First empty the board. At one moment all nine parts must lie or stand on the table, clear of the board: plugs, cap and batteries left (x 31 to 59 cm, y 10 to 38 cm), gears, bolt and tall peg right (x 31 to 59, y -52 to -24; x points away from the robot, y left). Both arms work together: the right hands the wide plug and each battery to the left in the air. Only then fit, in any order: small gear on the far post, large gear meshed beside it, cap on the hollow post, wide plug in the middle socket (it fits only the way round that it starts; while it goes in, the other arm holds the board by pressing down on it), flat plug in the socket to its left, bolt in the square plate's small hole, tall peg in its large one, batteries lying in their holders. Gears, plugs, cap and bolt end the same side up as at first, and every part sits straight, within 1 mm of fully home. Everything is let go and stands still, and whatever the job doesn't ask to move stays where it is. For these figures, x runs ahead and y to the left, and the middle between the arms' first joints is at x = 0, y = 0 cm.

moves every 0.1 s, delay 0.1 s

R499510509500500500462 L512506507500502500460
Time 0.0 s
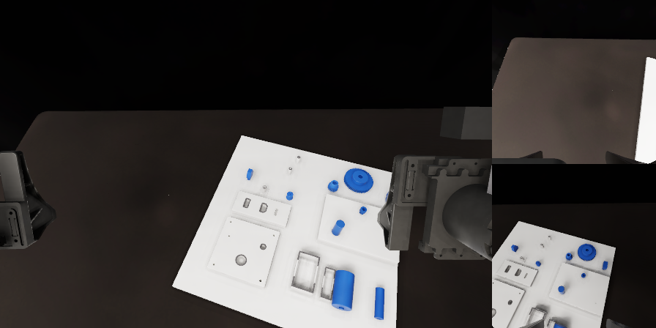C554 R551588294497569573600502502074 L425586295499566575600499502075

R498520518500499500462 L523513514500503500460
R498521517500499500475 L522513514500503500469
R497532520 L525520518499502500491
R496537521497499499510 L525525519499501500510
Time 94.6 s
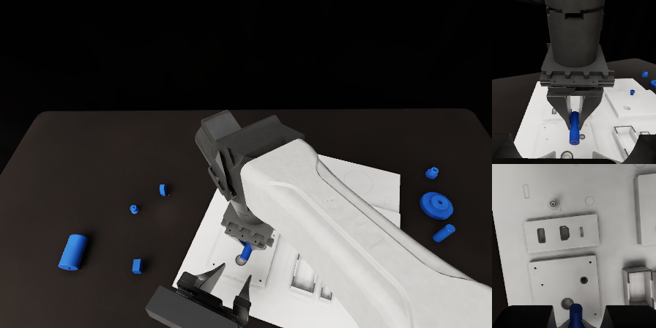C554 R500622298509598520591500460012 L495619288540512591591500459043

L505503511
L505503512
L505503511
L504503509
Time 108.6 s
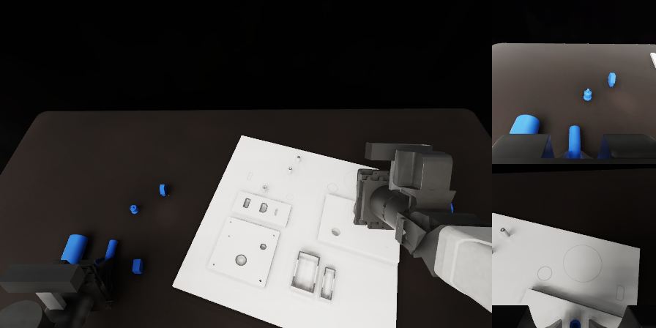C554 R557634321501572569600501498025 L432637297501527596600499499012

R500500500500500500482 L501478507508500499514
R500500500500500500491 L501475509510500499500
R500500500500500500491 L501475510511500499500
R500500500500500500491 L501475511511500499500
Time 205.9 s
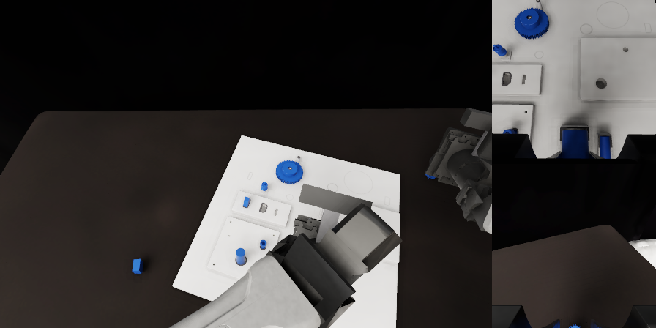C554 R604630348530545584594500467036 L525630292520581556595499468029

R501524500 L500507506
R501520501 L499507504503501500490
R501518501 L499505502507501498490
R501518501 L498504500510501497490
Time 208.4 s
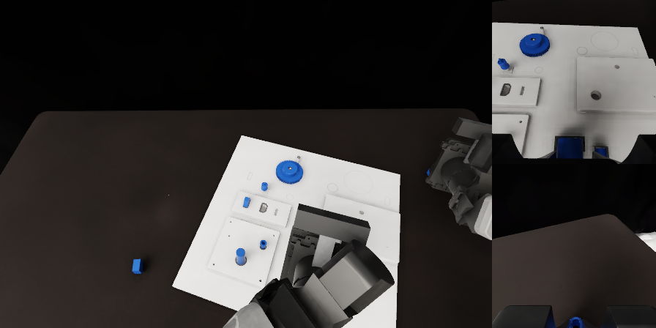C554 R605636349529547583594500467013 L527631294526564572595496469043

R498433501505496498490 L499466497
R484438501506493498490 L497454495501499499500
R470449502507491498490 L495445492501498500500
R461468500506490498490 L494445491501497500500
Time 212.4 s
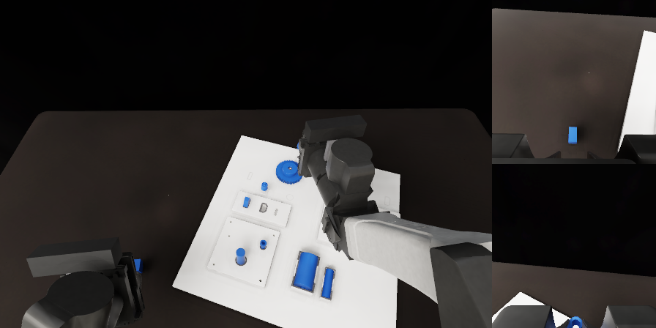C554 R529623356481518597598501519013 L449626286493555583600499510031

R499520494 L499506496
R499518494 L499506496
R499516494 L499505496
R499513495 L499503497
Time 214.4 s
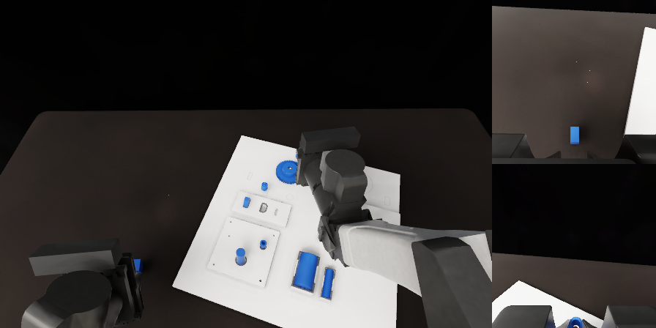C554 R528629354483520596598501518013 L447629287493556582600500509031

R500511496496499499490 L503500521
R500513496496499499490 L505499523
R500513496496499499490 L506497520
R500515495495499499490 L507497517503501499500
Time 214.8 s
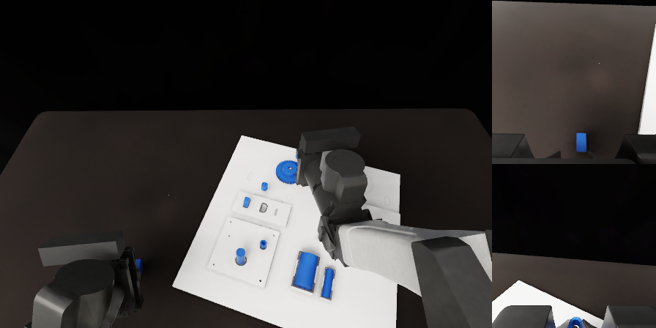C554 R528629354483520596598501518013 L446632290491558581600501510031

R500516494494499499490 L507498515503501499500
R500517494494499499490 L506500513
R500517494494499499490 L505502511
R500515494494499499490 L505503510
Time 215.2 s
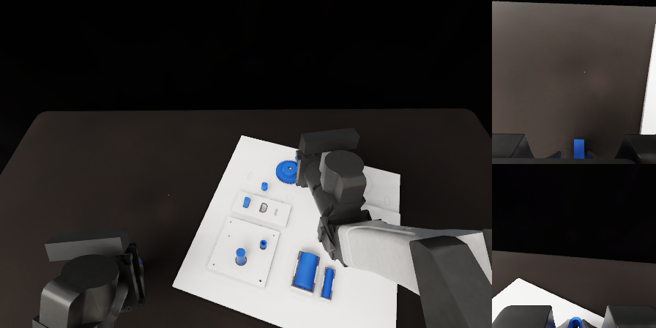C554 R528630354483521596598501518013 L446633292492557582600501510031

R500514494495499499490 L504504509
R500512495495499499490 L504504507
R500512495495499499490 L503503505
R500512495495499499490 L503502503
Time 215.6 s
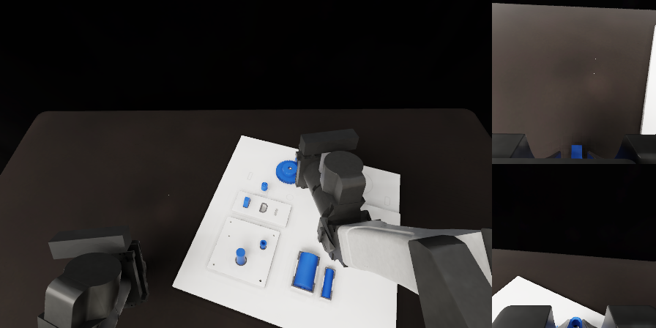C554 R528631354483522596598501518013 L447634293492556583600500510031

R500512495496499499490 L502503503
R500512495496500499490 L502503502
R501511495496500499490 L502503502
R501511495496500499490 L501501502
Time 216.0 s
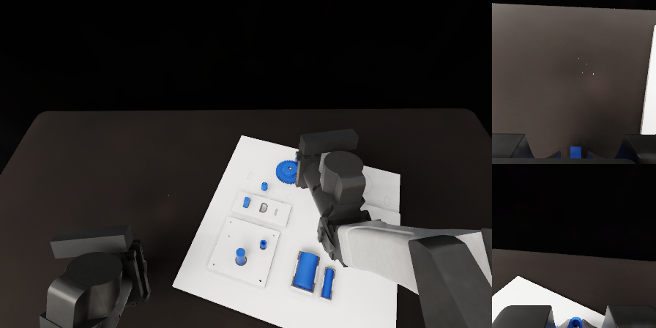C554 R528631354483522596598501518013 L447635294492556583600500509031

R500511495496500499490 L501499502
R501511496496500499490 L501498502
R501511496496500499490 L501498502
R500511496496500499490 L501498502
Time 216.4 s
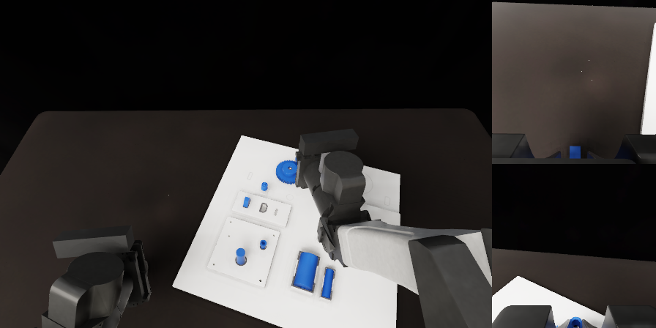C554 R528631354483522596598500518013 L447635294493556583600500509031

R501510496496500499490 L501498501
R501510496496500500490 L500498501
R500510496496500500490 L501498501
R500510496496500500490 L501498501
R501510496496500500490
R501510496496500500490
R501510496496500500490
R501510496496500500490
R500510498496500500490
R500510501497500500490
R500510504497500500490
R499510506
R499510506
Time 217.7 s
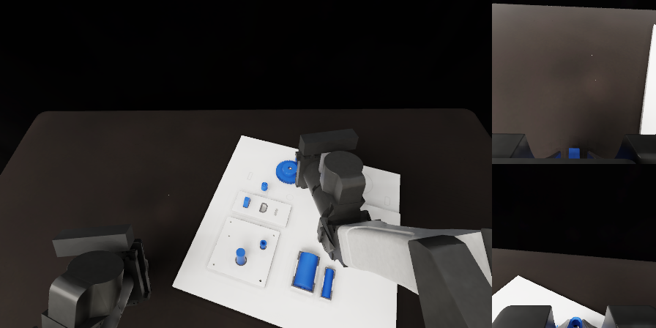C554 R528631354483522596598500518013 L447634294493555583600500509031

R499510505
R500510503
R500509501
R500508501
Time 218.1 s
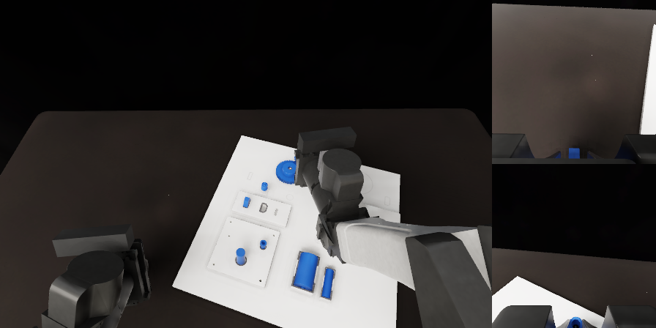C554 R528632355482523596598500518013 L447634294493555583600500509031

R500508501
R500507501
R500504500
R500504500
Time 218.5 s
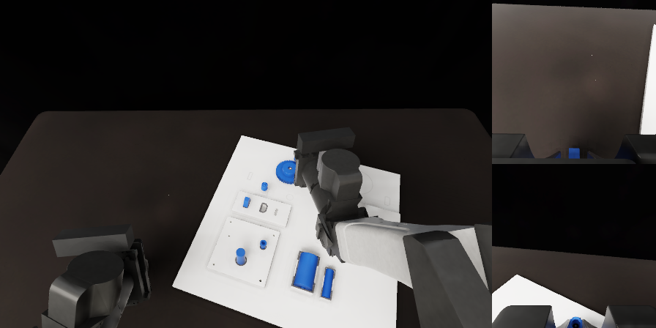C554 R528633355482523596598500518013 L447634294493555583600500509031

R500504500
R500505501494500499490
R500505502489500499490
R500506502485500498490
R500504501483500498490
R500503501482501498490
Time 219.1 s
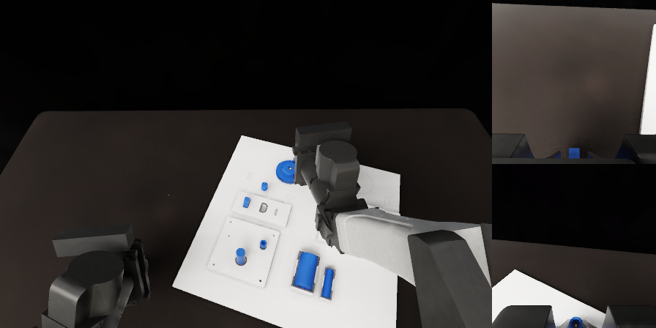C554 R528634356483533593598500518013 L447635294493556583600500509031

R501503501482501497490
R501503500487501498490
R500502499493500499490
R500501500
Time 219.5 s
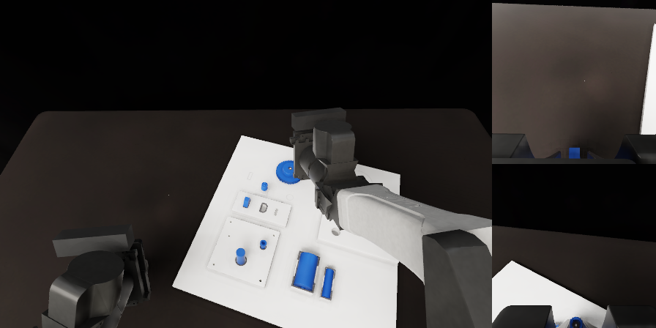C554 R528635356484548586598500518013 L447635294493556583600500509031

R500502500
hold
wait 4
R499491505503500501516 L500500500500500500469
R498480510508500501516 L500500500500500500469
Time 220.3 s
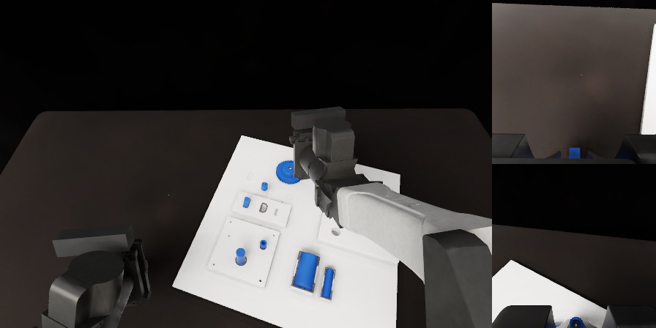C554 R528635356484549586598500518013 L447635294493556583600500509025

R498480510508500501516 L500500500500500500482
R495481509507499502500 L500500500500500500491
R495481509507499502500 L500500500500500500491
R495481509508499502500 L500500500500500500491
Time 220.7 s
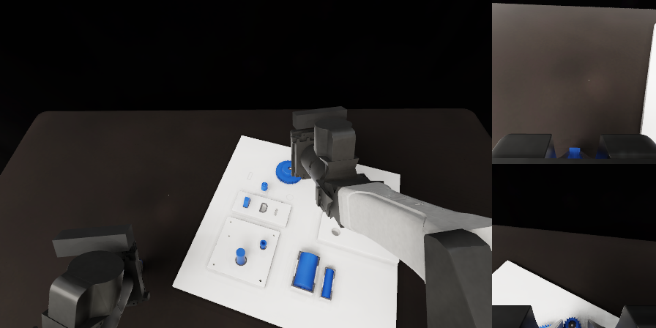C554 R529635356485549586599499517029 L447635294493556583600500509010

R495481509508499502500 L501485502501500499491
R495481509507499502500 L502470505503500498491
R495481509507499502500 L503466506503501498491
R496467505507499502500 L503455505502502498491
R497454502506499502500 L501454499498503498491
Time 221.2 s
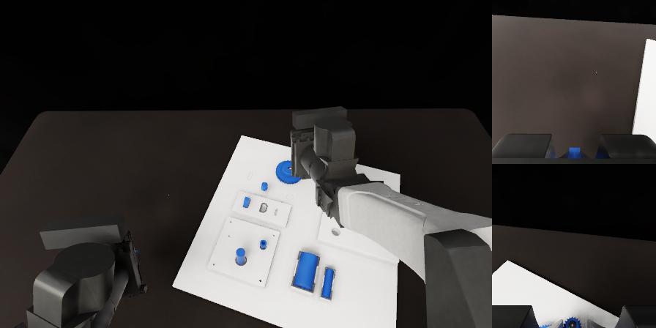C554 R529635356485549586598499517029 L448625296494552585600498509010

R500441493500500501500 L514459502492507497491
R502428485495501500500 L528466507489512495491
R506434477493502500500 L540490510486513495491
R510446471493503500500 L543514508484513496491
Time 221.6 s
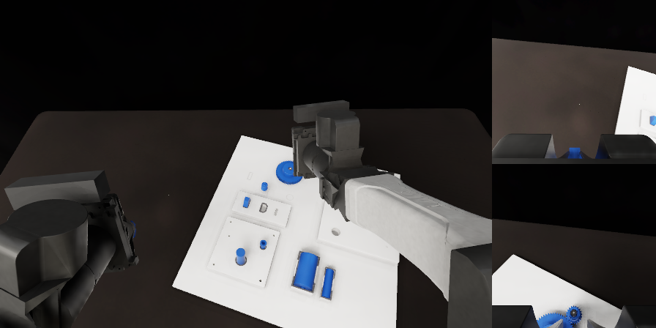C554 R529629351485556581598500518029 L452606302499550587600493505010

R514466462491503500500 L546531504483512497491
R513481470493503500500 L534529499486509498491
R513490473493503500500 L535519504489508497491
R511489478495503500500 L537511510492507495491
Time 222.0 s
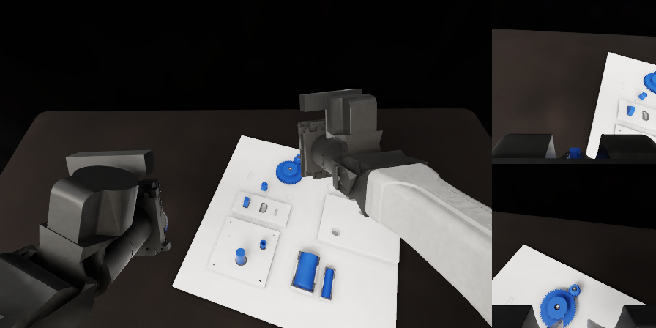C554 R531623341486565575598500518029 L463611305508561579600492496010

R512484479497504501500 L546509517492508494491
R511476488501504501500 L536511510493507495491
R512473490502504501500 L535514508492507495491
R513473490502504501500 L536516508491508496491
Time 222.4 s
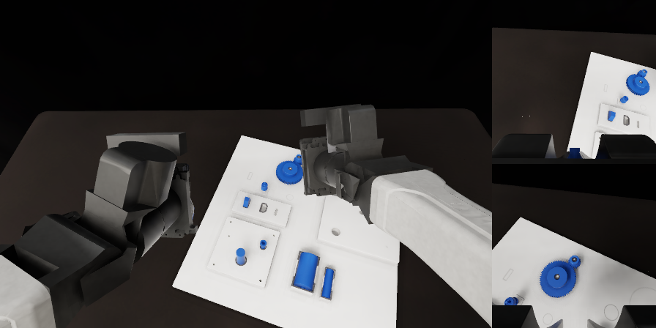C554 R532627333488574566599501517029 L473612311515564576599487491010

R514476485501504501500 L544515514490509495491
R515478482500504501500 L549516515490510494491
R514479481499504501500 L549516513490509494491
R513480482499504500500 L548516512490509494491
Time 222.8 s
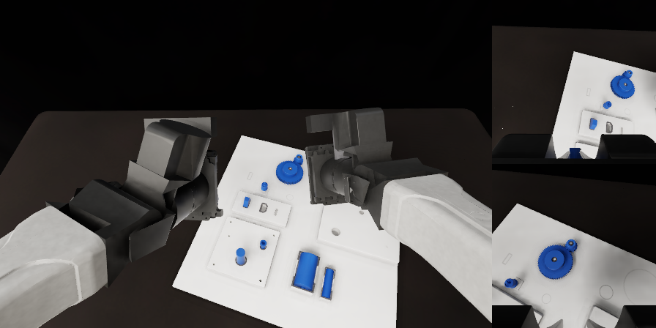C554 R535627326489579561599501516029 L485613318522567571598483486010

R511479490502504501500 L535515506491507496491
R512480487501504500500 L535517506491508496491
R513481484500504500500 L536519506490508496491
R513481484500504500500 L536519508491508495491
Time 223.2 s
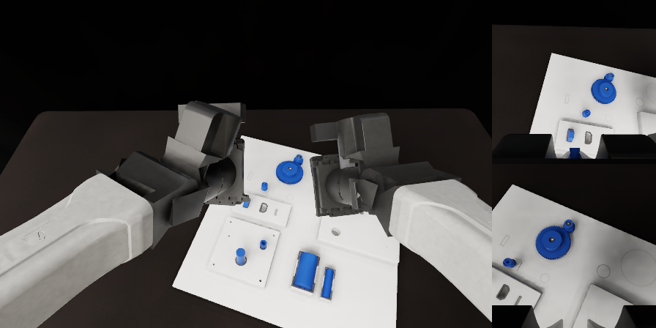C554 R536627319491583555599501515029 L495614323529569566596479480010

R515481480499504500500 L532528504492507496491
R516483476497504500500 L526536499492505498491
R516484470495504500500 L518538497493504499491
R516485468495504499500 L514537496494503499491
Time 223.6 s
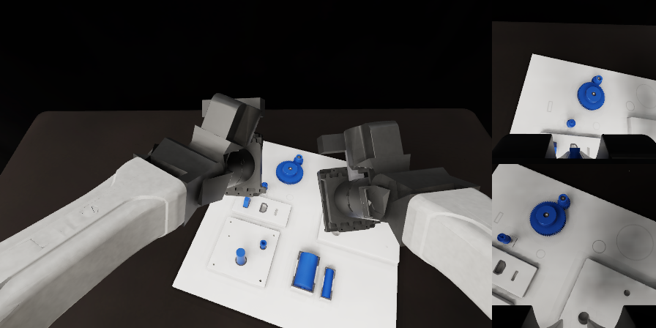C554 R539628310492588546599502513029 L503619327534571562594475477010

R516486465494504499500 L510529496496502498491
R517487463493504499500 L509523497498502498491
R519488462493505499500 L509522498498502498491
R516488473496504499500 L508521497498502498491
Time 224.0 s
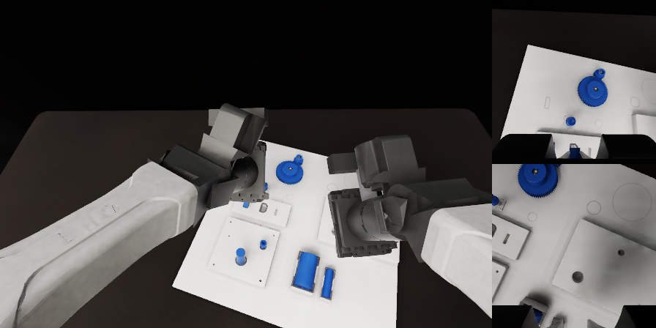C554 R543628296495594534599502511029 L504623327534572560594475477010

R515490473495504499500 L508523497498502498491
R514492472494503499500 L508526497497502498491
R514493476495503499500 L507526496497502499491
R512501482 L508523497497502499491
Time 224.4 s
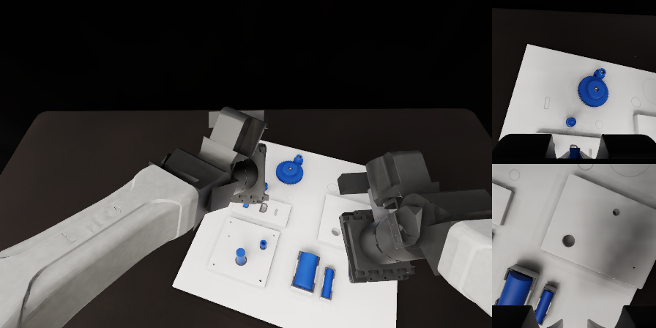C554 R547629285497598520600502508029 L504624327534572561594475477010

R509509491504502499500 L507522496497502499491
R507512500507501499500 L507521496497502499491
R506510512510501500500 L507520496497502499491
R505503524514501500500 L507520496497502499491
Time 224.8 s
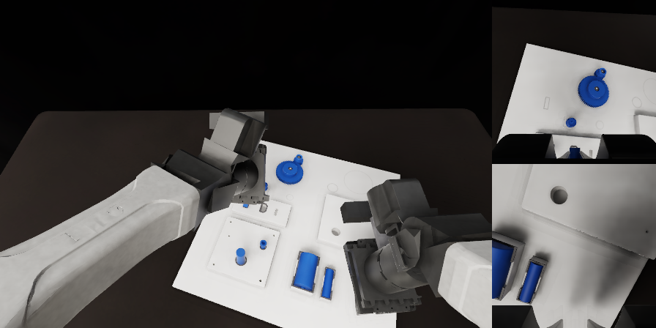C554 R548635274498600510600502507029 L504625327534572561594475477010

R504502527514501500500 L507520496497502499491
R504503525513501500500 L506519495497502499491
R504504522511501500500 L504513496
R504505521510501500500 L503504498
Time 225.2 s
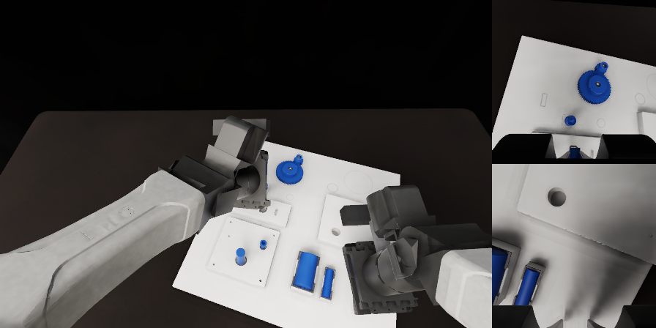C554 R549638276497599513600502507029 L505630326535573558594474476010

R504506520510501500500 L502496501
R504505520510501500500 L501494503
R504507520510501499500 L500495502
R504510520510501499500 L499496501
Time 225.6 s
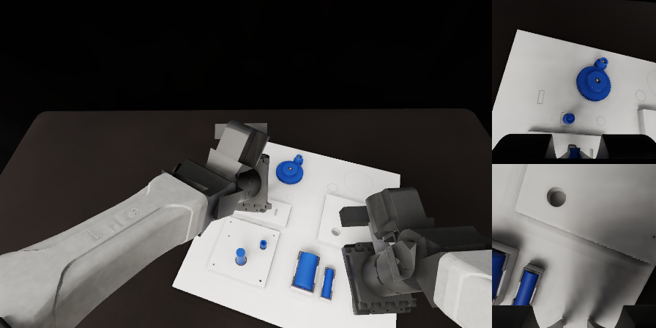C554 R549639276497599514600502507029 L506631326536573558593473476010

R504513520509501500500 L499496501
R504515519509501500500 L499497501
R504515519509501500500 L499496501
R504515519509501500500 L499497500
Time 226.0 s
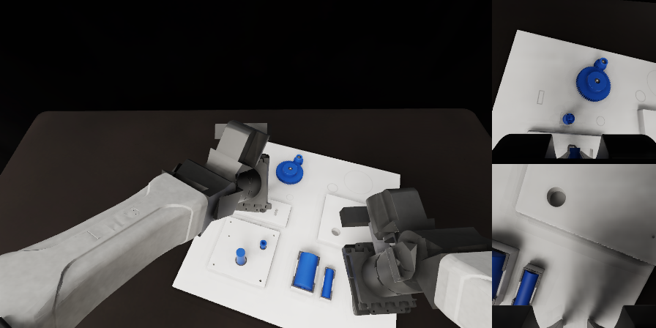C554 R549639276497599514600502507029 L506631326536573558593473476010

R504515520509501500500 L500497500
R504515520509501500500 L499497500
R504515520508501500500 L499497500
R504515519508501500500 L500497500
R504515520508501500500 L500497500
R504515520508501500500 L500497500
R504515520508501500500 L499497500
R504515519508501500500 L500497500
R504515520508501500500 L500497500
R504515520508501500500 L500497500
R504515520508501500500 L499498500
R504515519508501500500 L500498500
R504515520508501500500 L500498500
R504515520508501500500 L500498500
R504515520508501500500
R504515519508501500500
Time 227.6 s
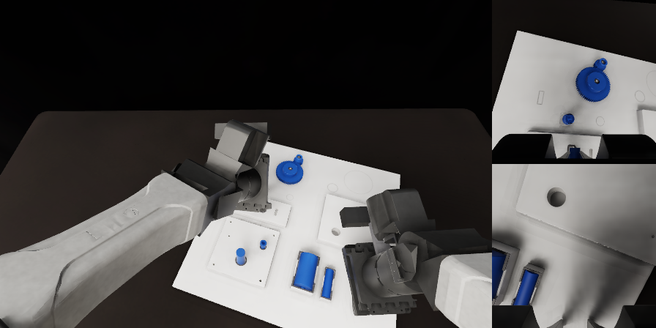C554 R549639276497599515600502507028 L506631326536573558593473476010

R504515519508501500500
R504515520508501500500
R504515520508501500500
R504515519508501500500 L499503499
R504515520508501500500 L499506499499500501491
R504515520508501500500 L498507498
R504515520508501500500 L498510498
R504515520508501500500 L498513497498500501491
R504515519508501500500 L498512498
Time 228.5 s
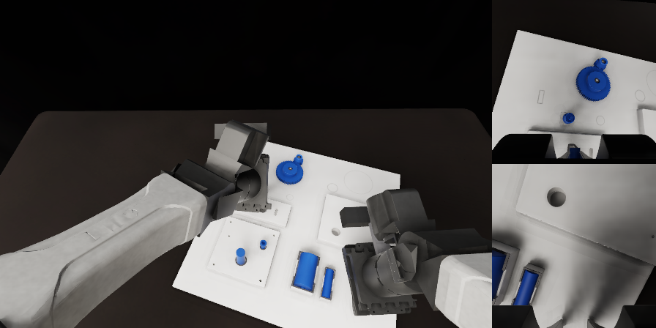C554 R549639276497599515600502507028 L506631325536573558593473476010

R504515520508501500500 L499509499
R504515520508501500500 L499508500
R504515520508501500500 L499507500
R504515519508501500500 L500506501
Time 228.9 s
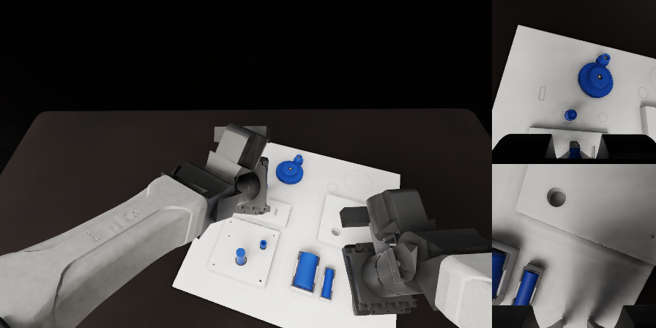C554 R549639276497599515600502507028 L505632325536574557593473476010

R504515519508501500500 L500506501
R504515519508501500500 L500506501
R504515520508501500500 L499506501
R504515520508501500500 L499505500
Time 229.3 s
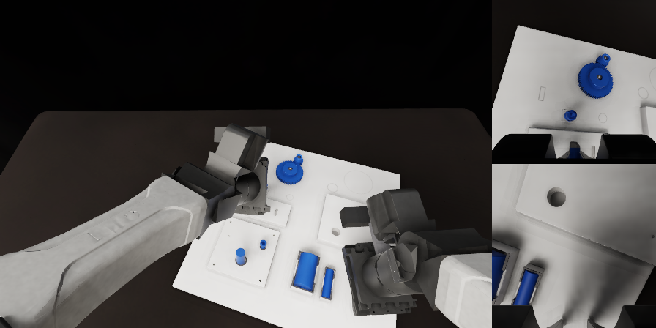C554 R549639276497599515600502507028 L505632325536574557593473476010

R504515520508501500500 L499505500
R504515519508501500500 L499505500
R504515519508501500500 L499505500
R504515520508501500500 L499505500
R504515520508501500500 L499504500
R504515519508501500500 L500504499
R504515520509501500500 L500504499
R504515519508501500500 L500504499
R504515520508501500500 L499504500
R504515519508501500500 L500504500
R504515520508501500500 L500504499
R504515520508501500500 L500504499
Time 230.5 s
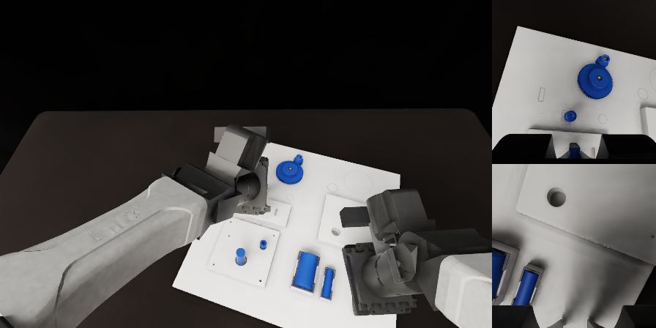C554 R549639276497599515600502507028 L506632325536573558593473476010

R504515519508501500500 L499503499
R504515519508501500500 L499503499
R504515519508501500500 L499503499
R504515519508501500500 L499503499
R504515520508501500500 L499503499
R504515520508501500500 L494503504501497503491
R504515520508501500500 L491502509502495504491
R504515519508501500500 L489502512503494505491
R504515519508501500500 L491501511504496508491
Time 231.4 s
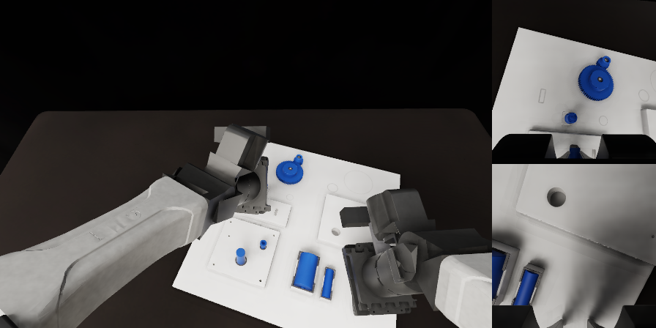C554 R549639276497599515600502507028 L506632326536573558593473476010

R504515520508501500500 L493500509504498510491
R504515519508501500500 L494500510505500513491
R504515519508501500500 L494498511506500514491
R504515520508501500500 L496498509506501512491
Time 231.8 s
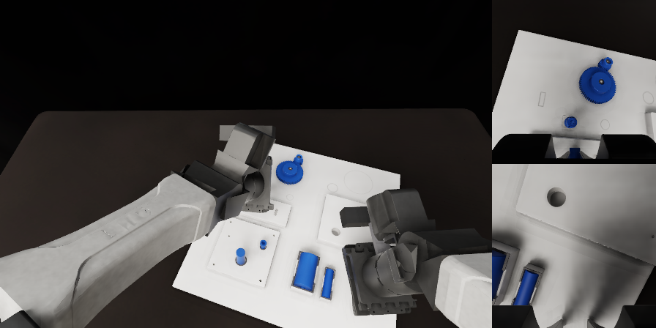C554 R549639276497599515600502507028 L506633327532574559595478476010

R504515520508501500500 L497498508505502509491
R504515519508501500500 L499498506504503506491
R504515520508501500500 L500498506504502504491
R504515520508501500500 L500498506504501503491
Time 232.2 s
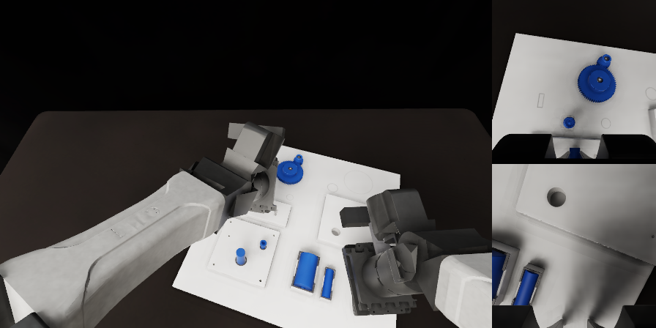C554 R549639276497599515600502507028 L507633327529576559595485473010

R504515520508501500500 L499498507504500503491
R504515519508501500500 L499498507504500503491
R504515519508501500500 L499498507504500503491
R504515520508501500500 L499498507503500502491
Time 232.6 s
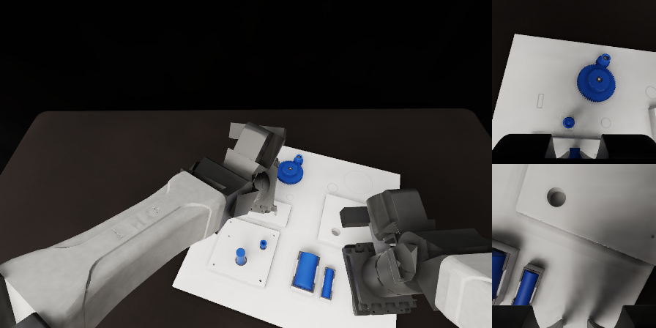C554 R549639276497599515600502507028 L507633327529576559595486472010

R504515520508501500500 L499498507503499502491
R504515520508501500500 L499498507503499502491
R504515520508501500500 L499497507504499502491
R504515519508501500500 L499498507504499502491
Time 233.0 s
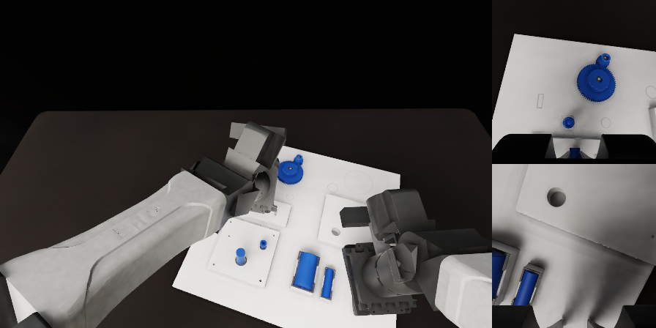C554 R549639276497599515600502507028 L507633327529576559595486472010

R504515519508501500500 L499499504509500502491
R504515520508501500500 L498500501514501503491
R504515519508501500500 L498501498518501503491
R504515519508501500500 L498501497519501503491
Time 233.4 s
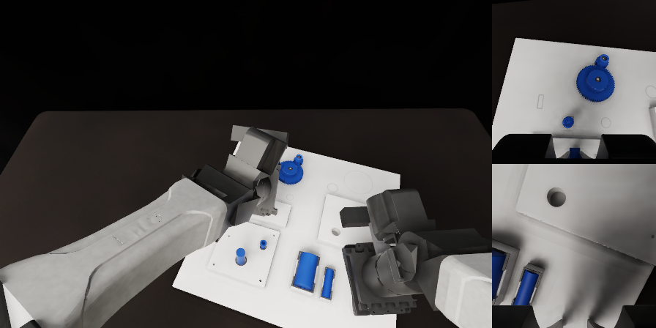C554 R549639276497599515600502507028 L507633327528572564595489471010

R504515519508501500500 L497501497514501502491
R504515520508501500500 L497501495512501502491
R504515519508501500500 L497501493512501502491
R504515519508501500500 L497501493511501502491
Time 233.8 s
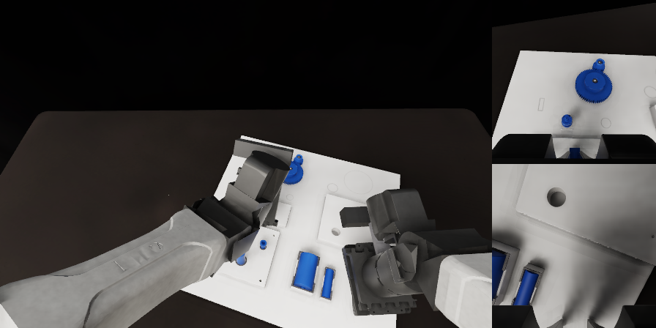C554 R549639276497599515600502507028 L507634326527561574595496469010

R504515520508501500500 L497503494507501502491
R504515520508501500500 L497506494502502501491
R504515520508501500500 L497506494
R504515520508501500500 L498506493
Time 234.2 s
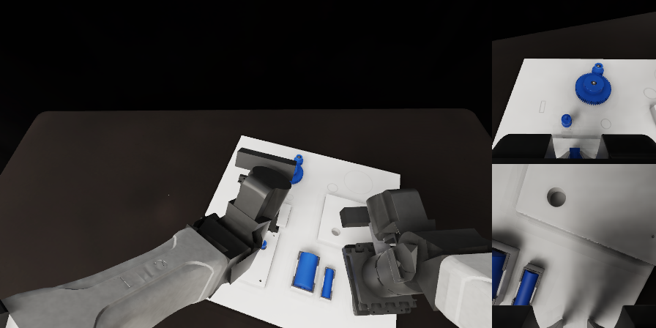C554 R549639276497599515600502507028 L507633326526555580595501469010

R504515519508501500500 L499506493498502500491
R504515519508501500500 L499506493498502500491
R504515519508501500500 L498506493498502500491
R504515520508501500500 L498506493498502500491
R504515520508501500500 L498506493497502500491
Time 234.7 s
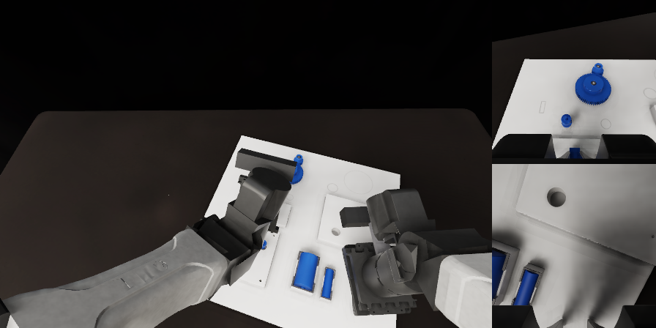C554 R549639276497599515600502507028 L507633326526554580595501469010

R504515519508501500500 L498506493497502500491
R504515519508501500500 L498506493497502500491
R502501510504500500500 L503494501502501498514
R500487500500500500500 L507481509506500495513
R500488500 L507482509506500495512
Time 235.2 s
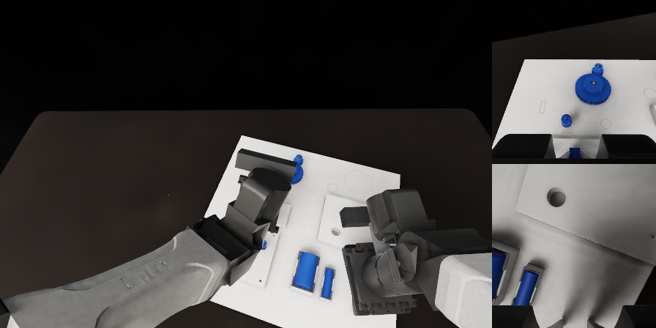C554 R549639276497599515600502507028 L507634326526554580595501469018

R500488502 L506481508506500495500
R501490509504501500500 L506479506505500496500
R501490515507501500500 L505479505505501496500
R501490518508501500500 L504480505504501496500
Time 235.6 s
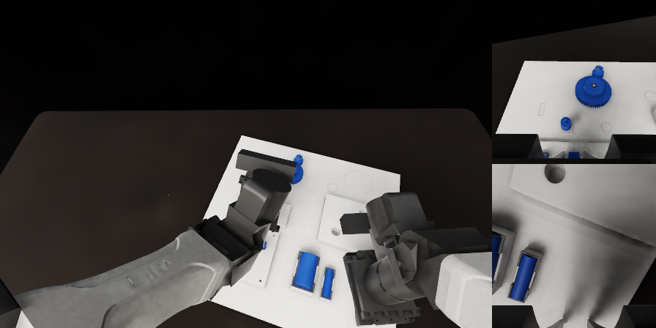C554 R549638271497600507600502507028 L507634327526552581595501470021

R500490520509501500500 L504481505504501496500
R500479519508500500500 L503468500503501497500
R501468515507500500500 L501456497502501498500
R502457509511499501500 L497439493501505499500
